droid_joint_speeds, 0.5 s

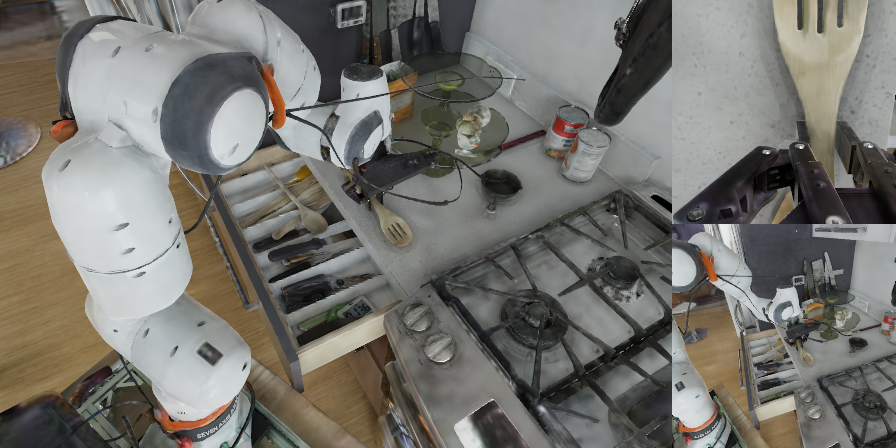R joints 3 3 0 -137 -6 148 -57, 530 21 28, 12 -6 -99, -89 43 -13, 23. Camera -89 -359 779, 52 41 -75, 62 -78 0

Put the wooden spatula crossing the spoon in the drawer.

[0.00, -0.02, 0.01, -0.01, 0.00, -0.01, 0.00, 1.00]
